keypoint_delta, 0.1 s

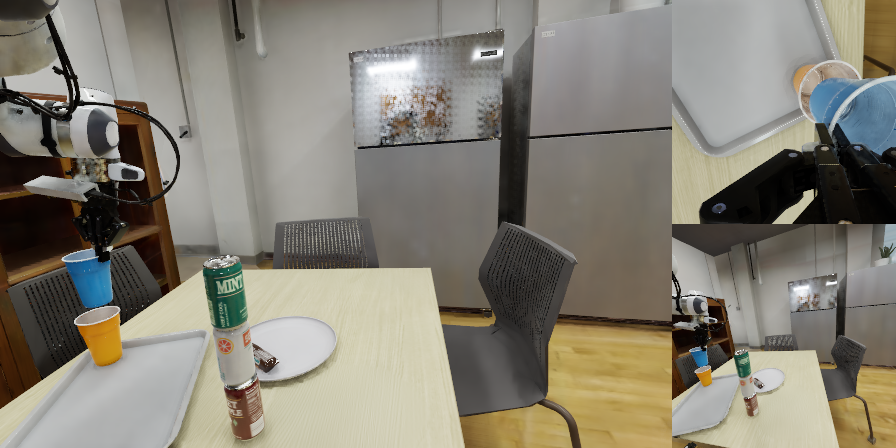R -537 212 751, -16 99 0, -96 -16 23, 5. Camera 485, -2 24 97, 100 8 0

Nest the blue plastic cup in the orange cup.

R487506504502500499512503497
